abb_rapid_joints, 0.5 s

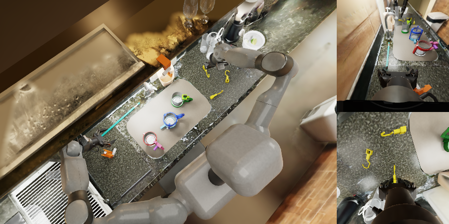R joints 75 38 -149 84 -28 35 -17, 509 -510 55, 23 -7 -97, 33 94 1, 20. L joints -44 -33 102 -72 -56 -7 61, 518 284 85, 6 -64 -76, -100 -9 -1, 89. Camera 132 133 1272, 23 -18 -96, -62 -79 0
T_ROB_R: MoveAbsJ [74.7,38.0,-148.7,84.5,-28.2,34.7,-17.3], vmax, fine, tool0;
T_ROB_R: g_MoveTo 19.8;
T_ROB_L: MoveAbsJ [-43.6,-32.6,101.7,-72.0,-55.9,-7.5,60.6], vmax, fine, tool0;
T_ROB_L: g_MoveTo 88.8;

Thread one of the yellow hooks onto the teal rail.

T_ROB_R: g_MoveTo 20.3;
T_ROB_L: MoveAbsJ [-38.4,-35.9,97.9,-64.7,-56.3,-9.5,62.6], vmax, fine, tool0;
T_ROB_L: g_MoveTo 89.3;
